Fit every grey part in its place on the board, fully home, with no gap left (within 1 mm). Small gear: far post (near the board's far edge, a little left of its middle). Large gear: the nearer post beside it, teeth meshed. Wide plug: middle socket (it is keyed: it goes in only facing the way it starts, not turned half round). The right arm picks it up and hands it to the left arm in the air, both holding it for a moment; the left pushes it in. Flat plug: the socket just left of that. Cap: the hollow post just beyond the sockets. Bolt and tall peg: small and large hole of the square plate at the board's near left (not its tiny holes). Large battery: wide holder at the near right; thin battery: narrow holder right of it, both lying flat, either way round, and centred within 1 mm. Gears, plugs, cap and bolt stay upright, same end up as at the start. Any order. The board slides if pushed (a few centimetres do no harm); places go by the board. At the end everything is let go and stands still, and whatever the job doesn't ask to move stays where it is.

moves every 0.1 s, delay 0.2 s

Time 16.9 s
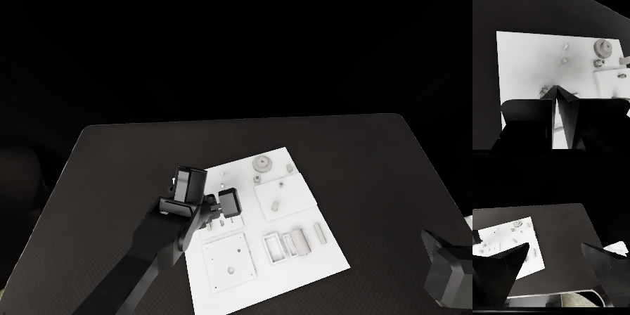C557 R576583269502565576600502496086 L478640302513585552594473520000

L498501499497479486500
L499501498496479486500
L499501498496479485500
L499501499496478485500
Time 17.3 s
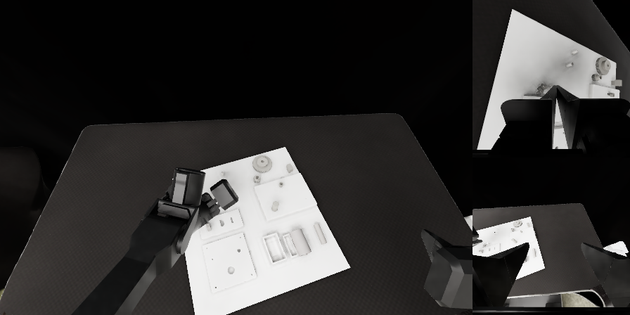C557 R576583269502565576600502496086 L478640301514584552579459546000

L499501499496477485500
L498502499496477485500
L498501498496477484500
L498500499496477484500
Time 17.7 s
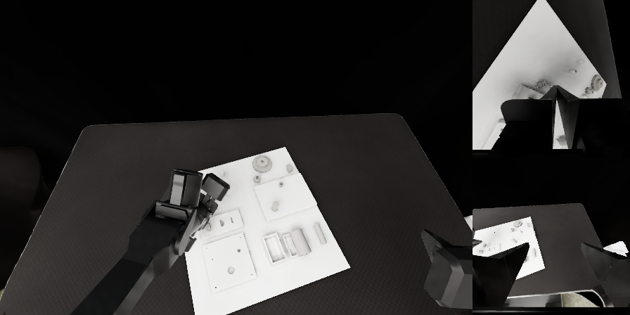C557 R576583269502565576600502496086 L478640301515584552551448569000

L499501498496477484500
L499502498496476484500
L499501499496476484500
L499501499495477484500
